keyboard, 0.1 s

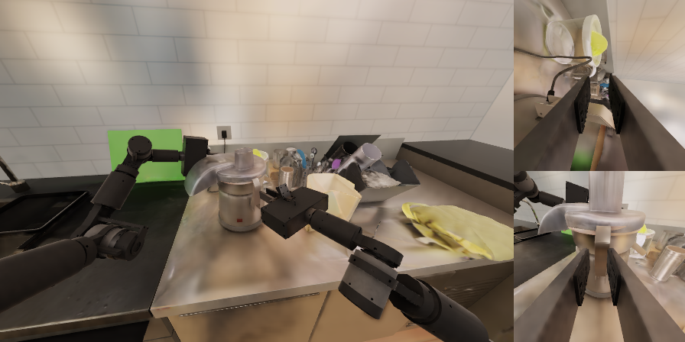R 31 309 415, -58 20 79, 80 -1 60, 18. L -160 306 689, 80 26 55, 20 -97 15, 18. Base. Head 11 29. Camera 529, 0 48 88, 100 -1 0

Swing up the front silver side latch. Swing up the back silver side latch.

R> d3 r2 s3 z43 L> a6 f1 z42
